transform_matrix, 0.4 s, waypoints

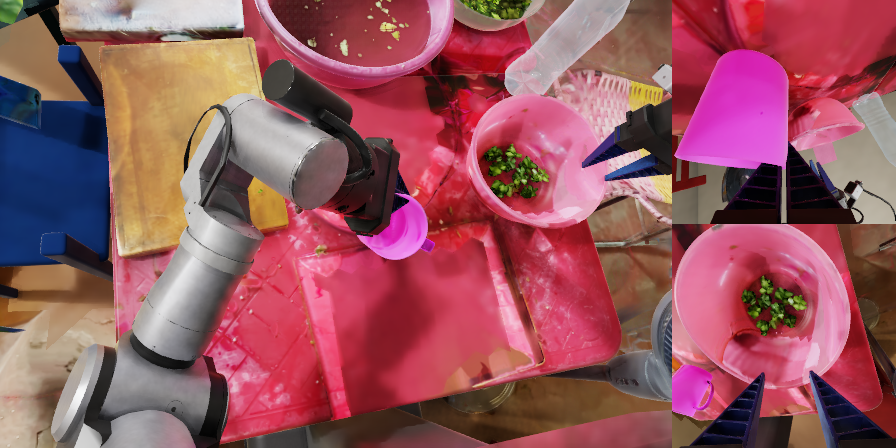R 350 -360 163, 4 26 -97, -39 -89 -25, 50. L 341 -44 139, 4 -66 -75, 93 -25 26, 6. Camera 166 188 705, 24 -22 -95, -15 -97 18
right matrix: 0.920 -0.391 0.038 0.350 -0.387 -0.885 0.257 -0.360 -0.067 -0.251 -0.966 0.163; gripper: 0.050
left matrix: 0.361 0.932 0.036 0.341 0.707 -0.249 -0.662 -0.044 -0.608 0.265 -0.749 0.139; gripper: 0.006

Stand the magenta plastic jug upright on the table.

right matrix: 0.922 -0.382 0.057 0.352 -0.383 -0.886 0.260 -0.379 -0.049 -0.262 -0.964 0.159
left matrix: 0.215 0.976 -0.046 0.351 0.752 -0.195 -0.630 -0.043 -0.623 0.101 -0.775 0.134; gripper: 0.000
